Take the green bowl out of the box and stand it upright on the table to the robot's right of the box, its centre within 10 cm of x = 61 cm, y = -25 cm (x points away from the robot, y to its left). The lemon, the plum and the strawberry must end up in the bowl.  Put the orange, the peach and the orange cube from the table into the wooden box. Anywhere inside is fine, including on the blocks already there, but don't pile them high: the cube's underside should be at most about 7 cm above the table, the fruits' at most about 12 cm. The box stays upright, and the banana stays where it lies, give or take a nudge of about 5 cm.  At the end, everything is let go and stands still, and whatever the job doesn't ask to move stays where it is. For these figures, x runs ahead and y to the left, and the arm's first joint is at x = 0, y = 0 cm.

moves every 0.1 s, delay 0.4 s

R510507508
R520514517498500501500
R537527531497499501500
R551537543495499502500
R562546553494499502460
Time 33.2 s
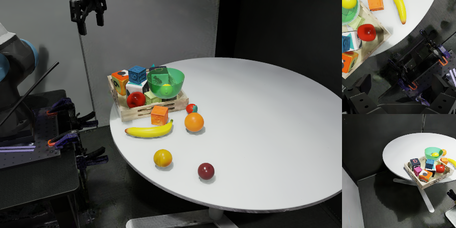C536 R438584474499600499461499408085

R569551559493499502460
R572555563493499502460
R574556565493499502490
R575557566493498503460
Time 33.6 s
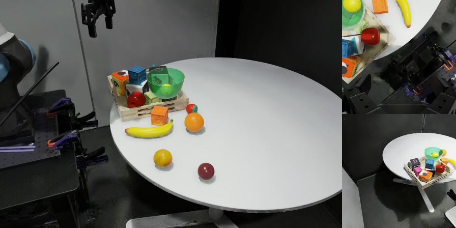C536 R446589480498600497461496408085

R575558566493498503469
R575558566493498503483
R575558566493499503487
R574558565493499502492
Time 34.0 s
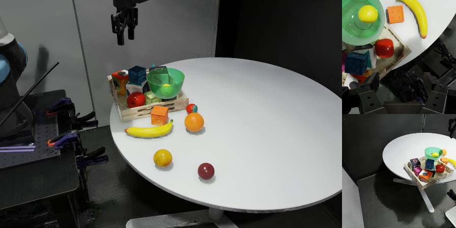C536 R463601494496600491462490408056

R573557564493499502500
R563550556494499502500
R554543547495499502500
R536530533496499502500
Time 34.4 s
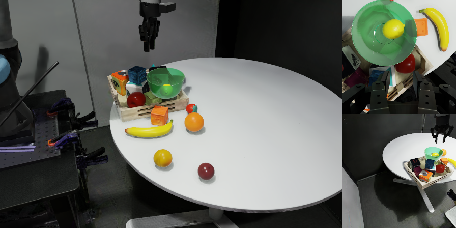C536 R482614510494599486464484408033

R522520521
R510512511
R504507506
R500504502
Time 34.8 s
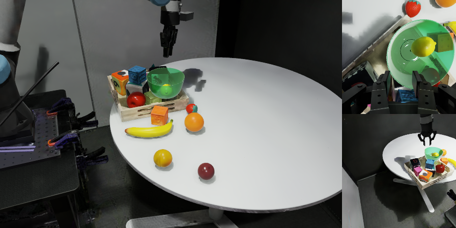C536 R498626523493598481464479409032

R499503501
R499502500
hold
hold
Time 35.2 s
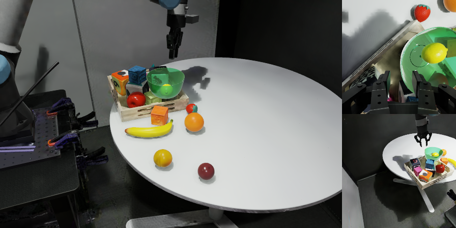C536 R503629527492597479465478409032

hold
hold
hold
R498513497
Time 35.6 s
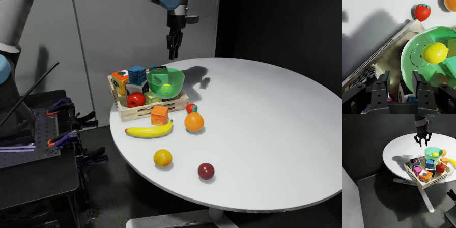C536 R502630527491597479465477409032

R496527494
R495543491
R495554488
R495552488
R496546488
R497533491
R499521493
R500512495
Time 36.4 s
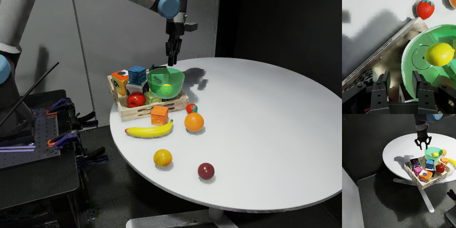C536 R501638526492597479465477409032

R500507497
R500504497
R500503498
R500502498
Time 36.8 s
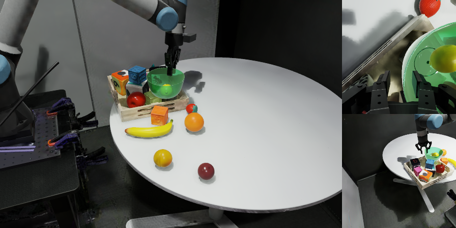C536 R500647524492597479465477409032

hold
hold
hold
hold
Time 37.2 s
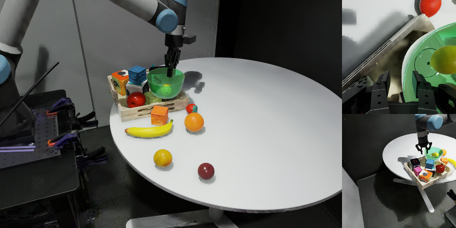C536 R500648524492597479465477409032

hold
R500499500501500499468
R500499500501500499468
R500499501501500499468
R500498501
R501498501500500500476
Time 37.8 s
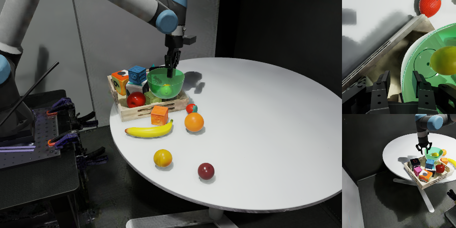C536 R500649523491597479465477409032

R501498501500500500490
hold
hold
hold
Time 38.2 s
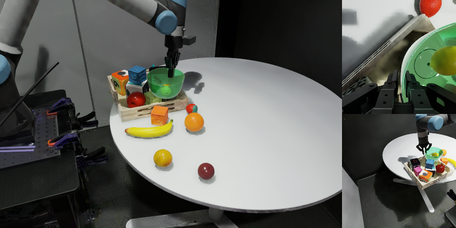C536 R500649523492597479465478409007

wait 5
R502488496
R505476492
R518470471
R532466452
R544472433
R553479420
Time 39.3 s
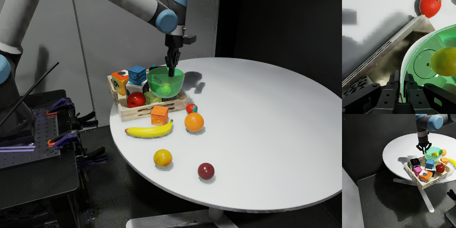C536 R501648523492597479465478409004

R558486413
R560491408
R561495406
R561497405
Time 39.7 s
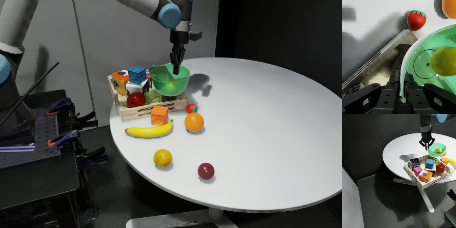C536 R507641514492597479465478409005

R561501405
R561505405
R559518408
R557530411
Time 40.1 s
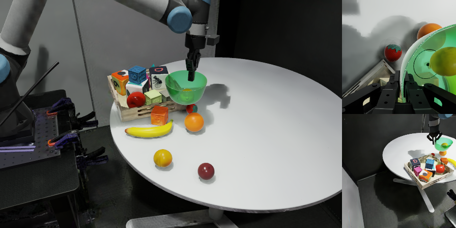C536 R521638493492598479465478409005

R546549427
R537564441
R524564461
R514559475
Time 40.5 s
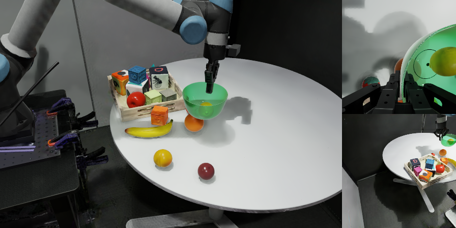C536 R536639471492598479465478409005

R508547486
R504537492
R501526495
R500517496
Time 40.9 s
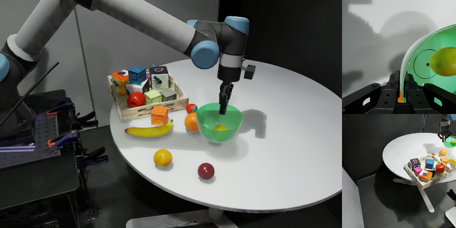C536 R545651456492598479465478409005

R499511497
R499507497
R498505498
R498505498
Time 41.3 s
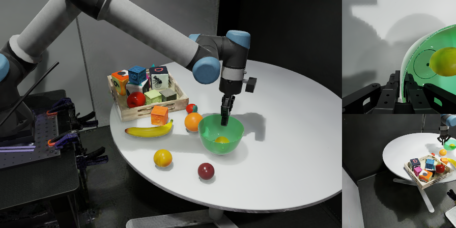C536 R547660454492598479465478409005

R498504498
R499503498
R499502499
hold
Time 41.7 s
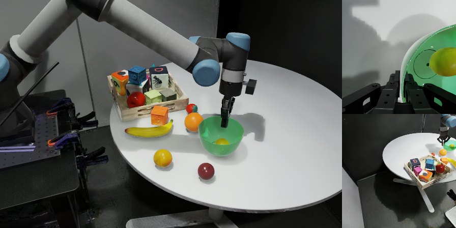C536 R547661454492598479465478409005

hold
hold
hold
R501499500500500500527
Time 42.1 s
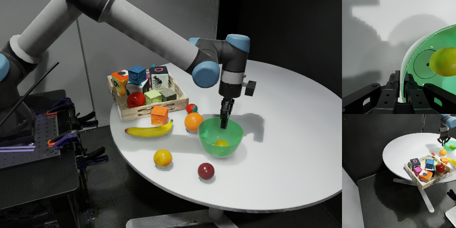C536 R547662454492597479465478409005

R501499500500500500527
R501499500500500500527
R501499500500500500527
R500499500500500500521
R500499500500500500507
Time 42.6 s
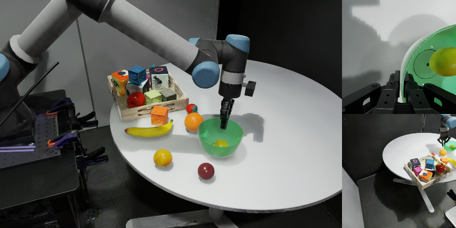C536 R547663453492597479465478409005

hold
hold
R497488502
R493476504501500499500
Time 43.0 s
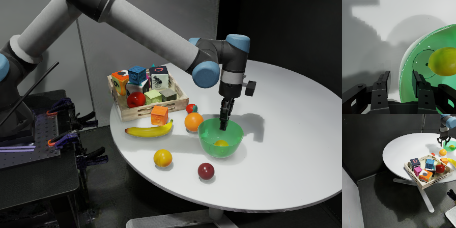C536 R547662453492597479465478409031

R474466515506500497500
R456460526510500495500
R439463535515500494540
R428468541517500493540
R434481537516500494540
R442492532514500494540
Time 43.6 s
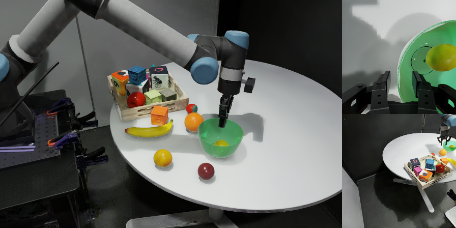C536 R544658455492598481465479409032

R460498522509500496540
R475500514506500497531
R487500508503500498517
R494499504502500499513
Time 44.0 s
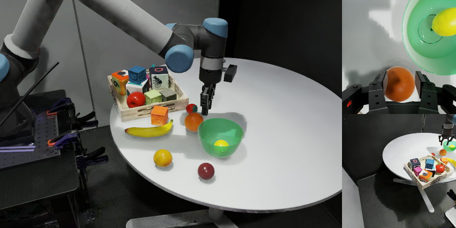C536 R529651463497600493464492407047

R497499502501500499509
R498499501
hold
hold
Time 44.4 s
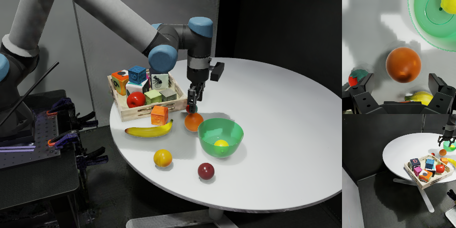C536 R522651468499600499464499407079

hold
hold
hold
hold
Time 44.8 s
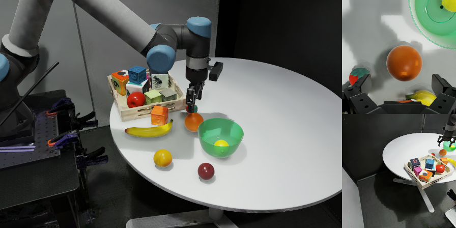C536 R521651468500600500464500407085

R501511496
R501523493
R501537493
R500549494
R499548496
R499544498
R499538499
